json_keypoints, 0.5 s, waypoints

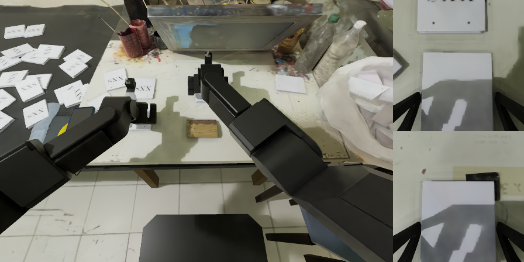R 701 -17 14, 46 0 -89, 0 -100 0, 97. L 580 229 14, 45 0 -89, 0 -100 0, 99. Base. Camera 219 26 527, 50 0 -86, -1 -100 0
{"right": {"points": [645.8, -16.4, 120.0, 701.5, 42.0, 13.6, 701.3, -75.3, 13.7]}, "left": {"points": [525.1, 228.6, 120.4, 579.9, 169.5, 13.4, 579.5, 288.6, 13.7]}, "base": [0.0, 0.0, 0.000]}

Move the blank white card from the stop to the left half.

{"right": {"points": [580.2, -51.7, 165.0, 638.7, 6.2, 59.1, 637.6, -113.7, 60.8]}, "left": {"points": [528.1, 204.0, 219.3, 574.6, 162.7, 100.4, 617.8, 266.8, 141.7]}, "base": [0.0, 0.0, 0.001]}
